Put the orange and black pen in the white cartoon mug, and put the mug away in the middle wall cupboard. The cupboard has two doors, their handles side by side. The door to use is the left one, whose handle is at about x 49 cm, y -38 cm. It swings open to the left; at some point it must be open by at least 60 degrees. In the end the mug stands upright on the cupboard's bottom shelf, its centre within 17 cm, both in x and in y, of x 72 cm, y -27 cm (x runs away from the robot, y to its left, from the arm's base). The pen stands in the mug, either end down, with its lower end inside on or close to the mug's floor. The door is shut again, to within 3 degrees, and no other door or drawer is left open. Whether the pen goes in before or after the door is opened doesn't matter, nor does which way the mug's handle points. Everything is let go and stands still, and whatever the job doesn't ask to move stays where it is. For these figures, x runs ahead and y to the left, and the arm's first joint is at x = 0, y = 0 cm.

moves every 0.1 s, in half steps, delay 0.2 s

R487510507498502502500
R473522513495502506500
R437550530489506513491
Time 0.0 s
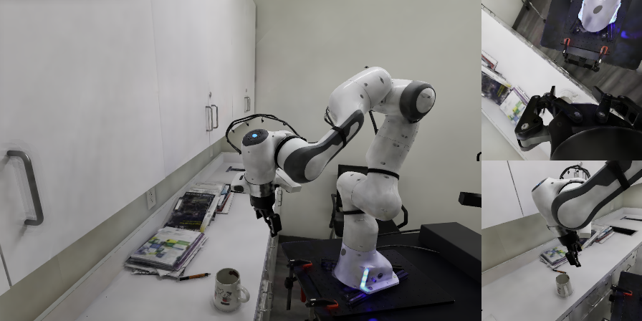C515 R522614447515594532545522413088e619508463

R407576549482508518491
R383598565480510522487
R370608574478510524493
R366614575478510524488
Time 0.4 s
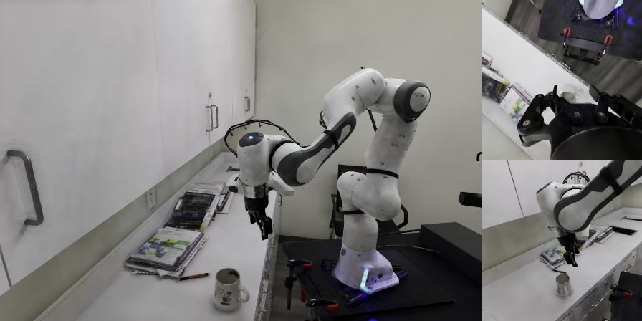C515 R514620450509596525540519411078e614508463

R362614573478510524492
R362614571478510524488
R357612566478510524493
R353608564477512526489
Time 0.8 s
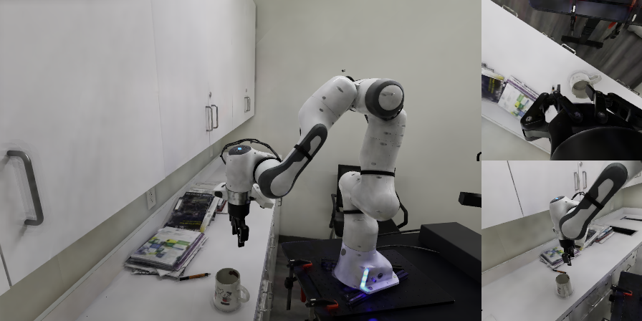C515 R495636461497599513533513406063e598508464

R351608564477512526493
R366598557480510522491
R380588553482508518495
R406564535486504515500
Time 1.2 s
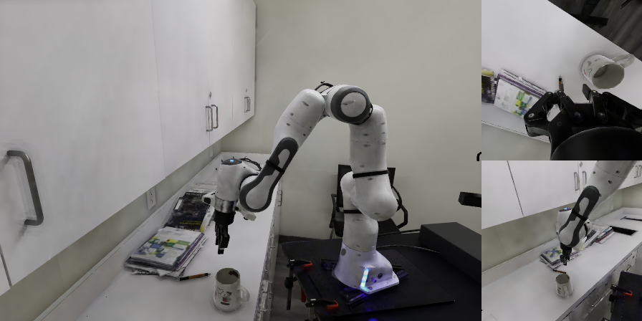C515 R475652472483599500524504403049e576514466

R425544523491502511500
R449522511493500509500
R466506503495500506500
R476498500
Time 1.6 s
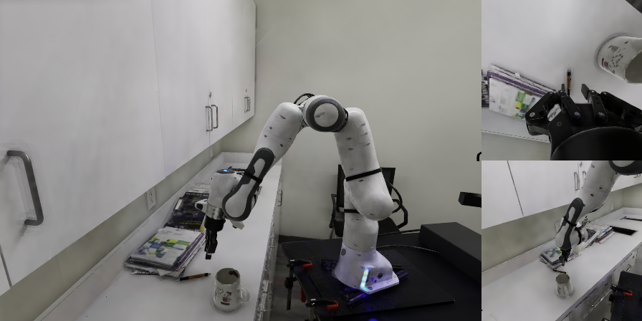C515 R466661476479598496522501402045e564520469

R482494500
R486496499
R488498501
R490498501
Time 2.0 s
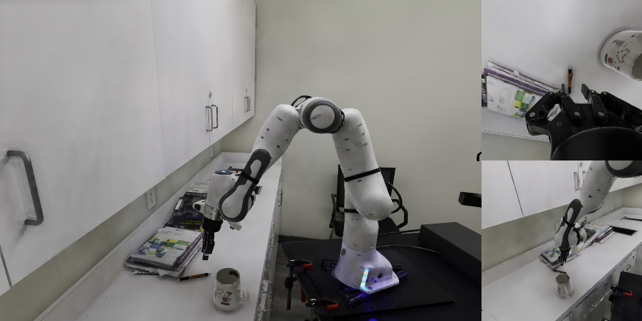C515 R464661477478597495522500402045e562522470

R494500501
R496502502
hold
hold
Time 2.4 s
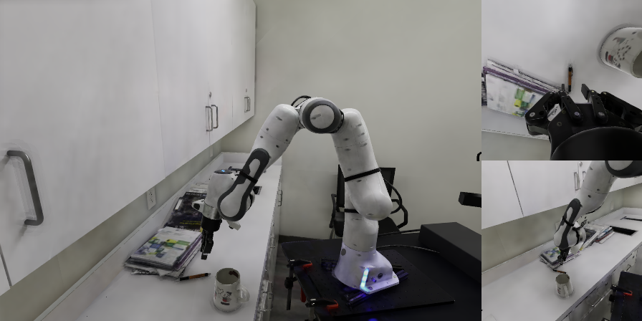C515 R462661477477597494522500402045e561522470

hold
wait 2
R498510500500498502500
R496520498
R492550495500494502492
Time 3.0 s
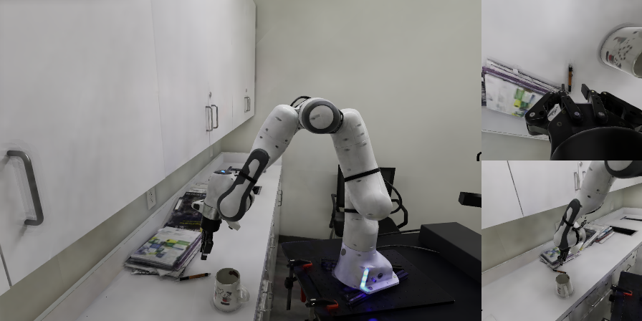C515 R462661477477597494522499402045e561522470

R489576491500492502492
R485592490500492502491
R483600492500492502500
R482590494500494502500
